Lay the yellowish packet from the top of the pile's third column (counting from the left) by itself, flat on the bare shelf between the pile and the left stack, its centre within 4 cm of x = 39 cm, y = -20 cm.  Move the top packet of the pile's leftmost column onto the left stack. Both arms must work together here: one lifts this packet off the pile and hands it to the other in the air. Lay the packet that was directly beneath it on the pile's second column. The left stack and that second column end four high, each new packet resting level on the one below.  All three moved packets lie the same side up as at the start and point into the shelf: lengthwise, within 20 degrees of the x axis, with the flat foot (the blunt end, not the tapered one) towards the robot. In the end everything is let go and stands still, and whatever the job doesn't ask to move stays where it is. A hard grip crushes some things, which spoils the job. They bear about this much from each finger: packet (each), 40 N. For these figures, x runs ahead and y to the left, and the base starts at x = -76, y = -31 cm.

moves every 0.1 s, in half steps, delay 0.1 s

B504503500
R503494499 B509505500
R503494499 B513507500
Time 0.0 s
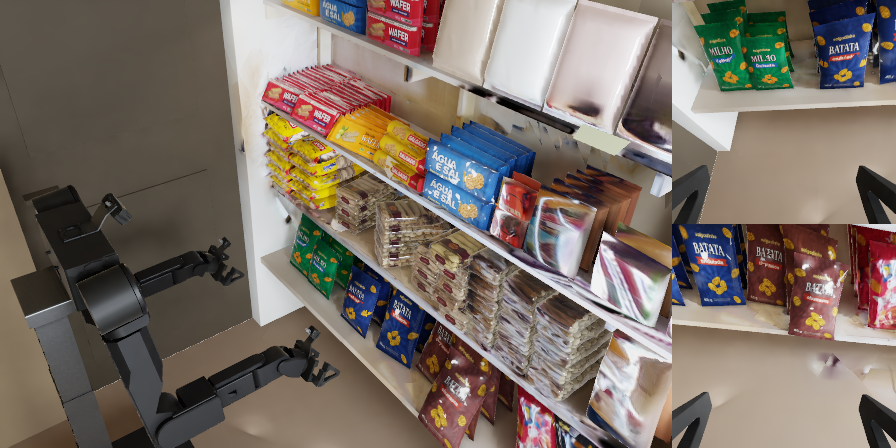C534 R491824555574553542557485419099e398800483 L411825668563553556560513421099e312801604

R502494501 B516509500
R502496501 B518510500
B518510500
B518511500
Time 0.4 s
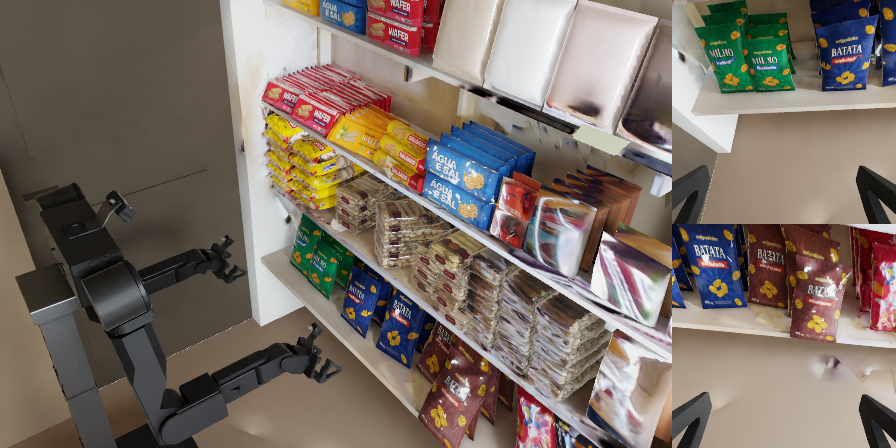C534 R493824558574553542557485419099e399800485 L413825671563553556560513421099e314801607

B518511500
B519511500
B519511500
B519510500
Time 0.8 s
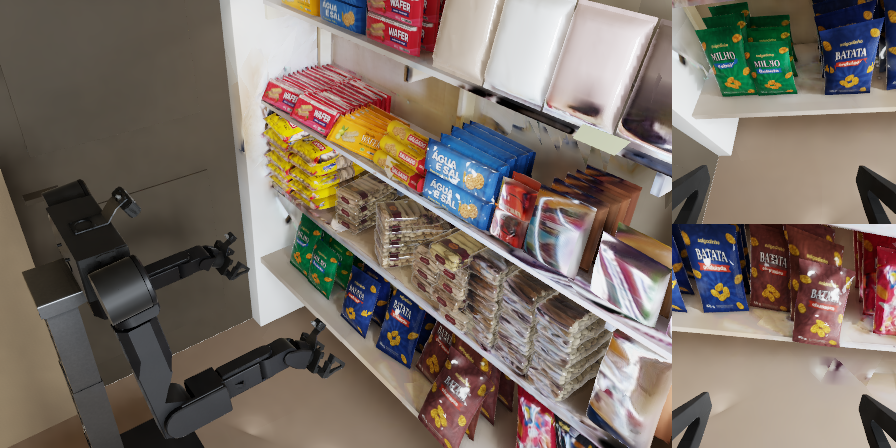C534 R495824562574553542557485419099e402800490 L415825675563553556560513421099e316801611

B519510500
B518510500
B518510501
B518511501
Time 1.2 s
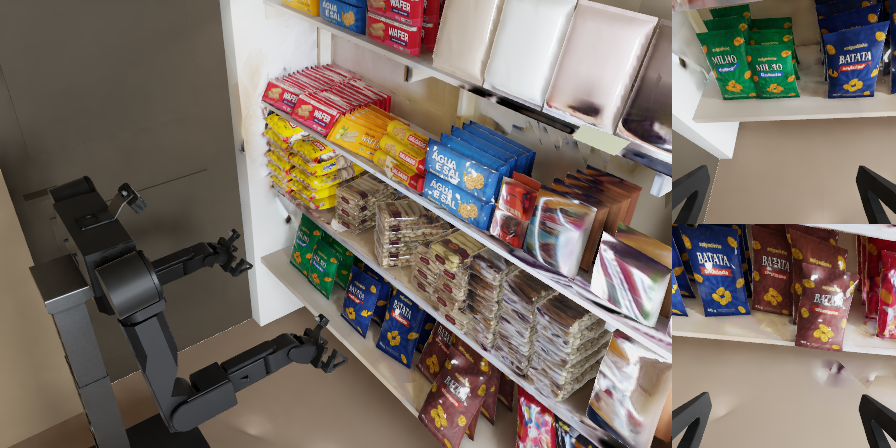C534 R497824567574553542557485419099e404800495 L417825680563553556560513421099e319801616

B518511500
B518511500
B519511500
B519510500
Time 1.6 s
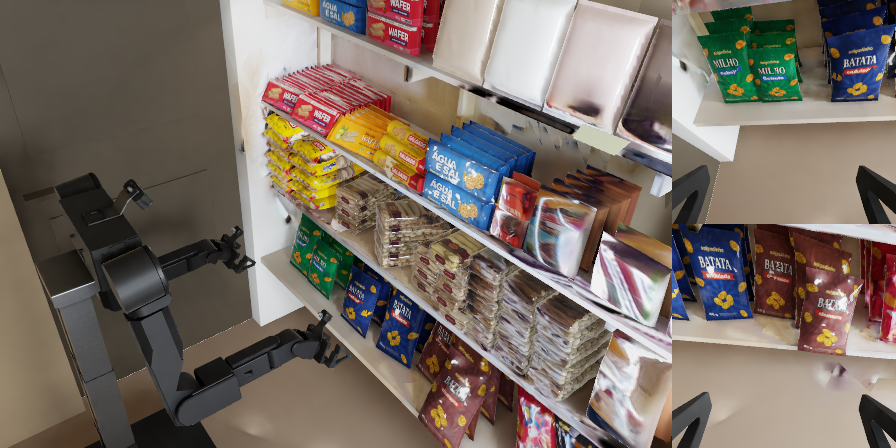C534 R499824572574553542557485419099e406800499 L419825685563553556560513421099e321801621

B519510500
B519510500
B518510500
B518511500
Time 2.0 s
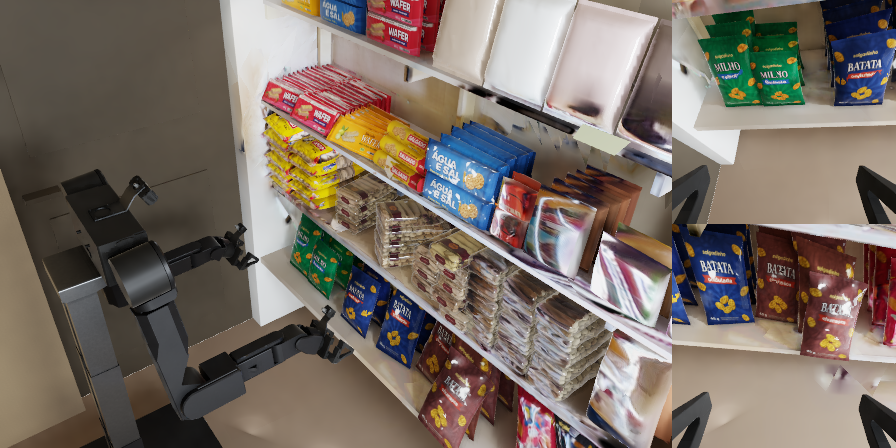C534 R502824576574553542557485419099e409800504 L422825689563553556560513421099e323801625

B518511501
B518511501
B518511500
B518510500
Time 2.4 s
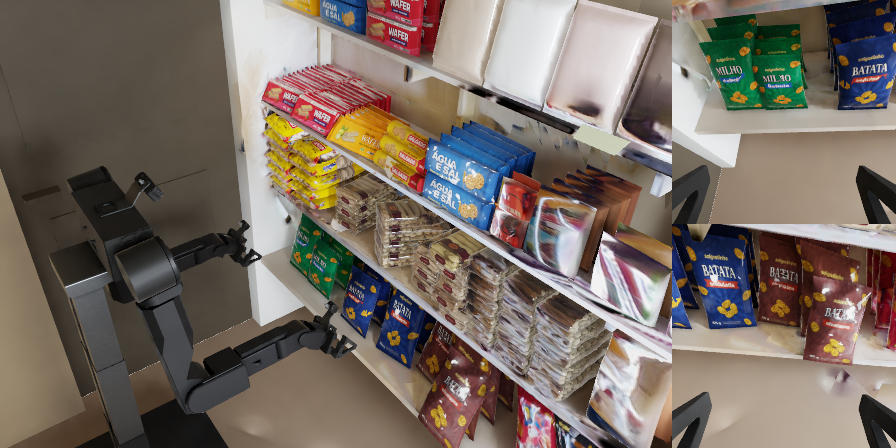C534 R504824581574553542557485419099e411800508 L424825694563553556560513421099e325801630

B519510500
B519510501
B519510501
B519511500
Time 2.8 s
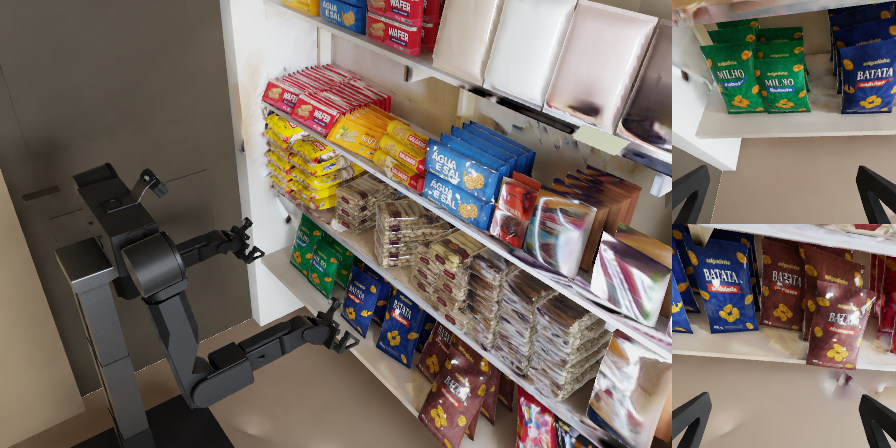C534 R506824585574553542557485419099e413800513 L426825698563553556560513421099e327801634

B518511500
B518511500
B518511500
B518510501
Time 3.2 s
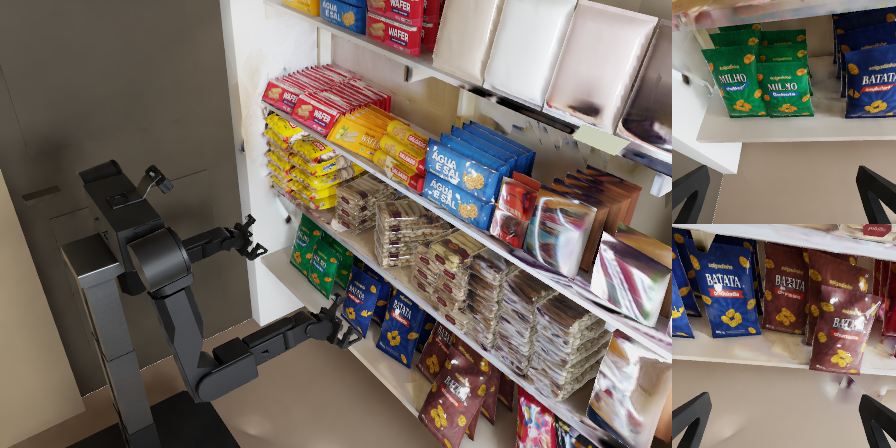C534 R508824590574553542557485419099e415800517 L428825703563553556560513421099e330801638

B518510501
B518510500
B519510500
B519511500
